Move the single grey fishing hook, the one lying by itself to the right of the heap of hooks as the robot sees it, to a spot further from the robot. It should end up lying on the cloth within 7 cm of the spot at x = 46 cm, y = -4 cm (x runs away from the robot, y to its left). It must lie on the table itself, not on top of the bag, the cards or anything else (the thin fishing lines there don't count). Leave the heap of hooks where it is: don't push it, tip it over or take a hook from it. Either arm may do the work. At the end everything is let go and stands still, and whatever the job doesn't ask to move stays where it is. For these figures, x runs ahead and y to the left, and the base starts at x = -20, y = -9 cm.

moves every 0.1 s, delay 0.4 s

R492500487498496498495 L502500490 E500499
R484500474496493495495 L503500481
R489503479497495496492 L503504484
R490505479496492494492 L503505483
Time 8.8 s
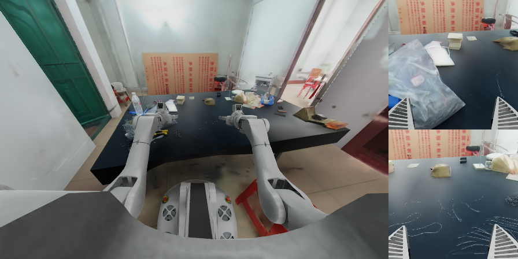C536 R562612442500541591600499500119e552593284 L450611441502542591600500498119e437593284 E500536

R484504472494487492492 L504503479
R483503467492485490492 L505503474
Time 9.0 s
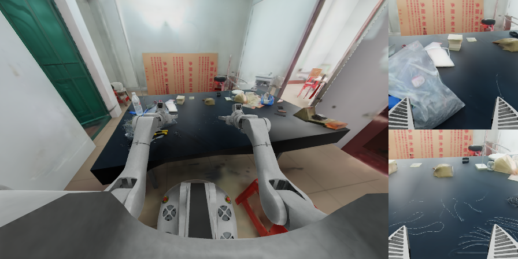C536 R558611437497543590600497505113e554594282 L450610438502541591600500498119e437594282 E500536

R484503467492486489492 L504504474
R484501468493486489492 L503504474
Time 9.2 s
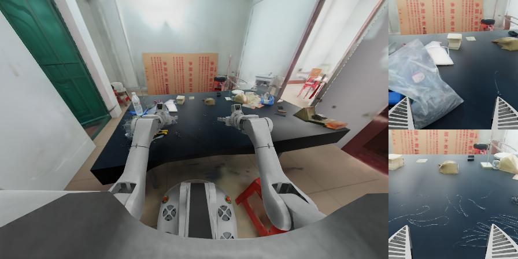C536 R556611434494545589599494510107e557595280 L451610435502541591600499498119e437595279 E500536

R485498469493485490492 L503504474
R486498470493485490492 L503504475
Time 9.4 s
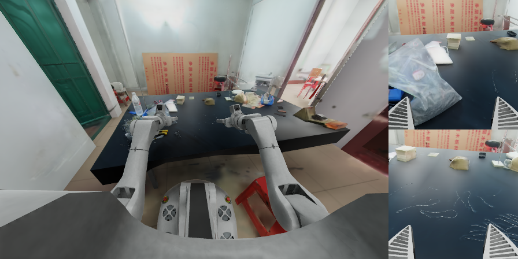C536 R552612427488550585597488521101e563596280 L452610431502541591600499498119e438597276 E500536

R487497472493485489492 L503504475
R487498473494485489492 L503504475
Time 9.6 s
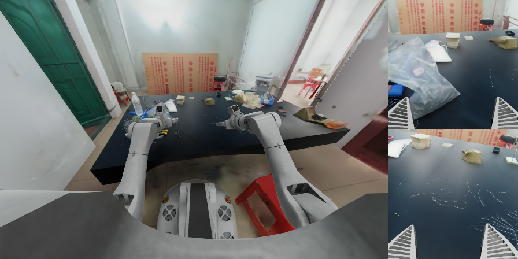C536 R548613420483556581593483531094e570595280 L453610426502541591600499498119e438598272 E500536

R491497474493487488492 L503504476
R495495475493488487492e561440531 L503504477
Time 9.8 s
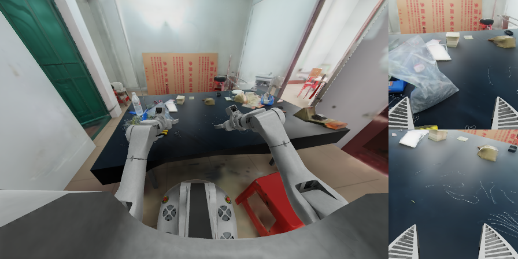C536 R544613414478561576588479543087e577593281 L453610421502541591600499498119e439599268 E500536

R495493473493486486492e551437532 L503503477
R499490475493485485492e540438530 L503503477
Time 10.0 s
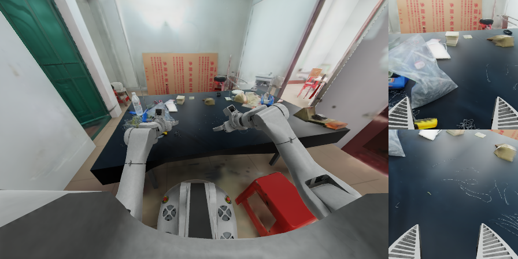C536 R538614407472566570581477554080e587589284 L454610417502541591600499498119e439600264 E500536

R502482486496486487492 L502503478
R494483487496486490492 L502503479
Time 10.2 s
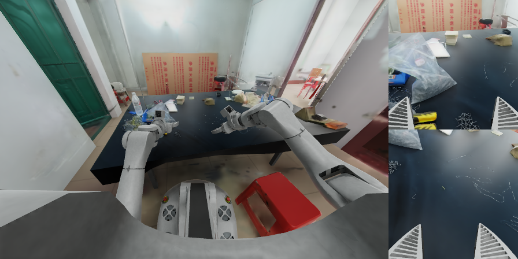C536 R534615402470571564574475562074e597580288 L455610413502541591600499498119e439601261 E500536

R491487484496486490492 L502503479
R490487485496486490492 L502502480
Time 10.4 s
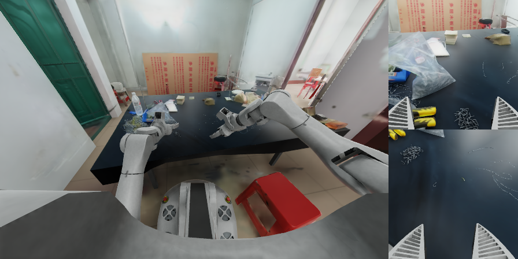C536 R532617394471578555564473572067e604570294 L456609409502541591600499498119e440602257 E500536

R490487486496485491494 L502502481
R489486488496485491500 L502502482
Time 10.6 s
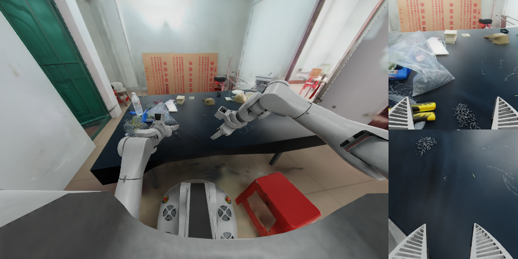C536 R530616389471583548553473580060e607561299 L456609405502541591600499498119e440602254 E500536

R487486489496485491500 L501502482
R486487489495485491500e489454523 L501502483
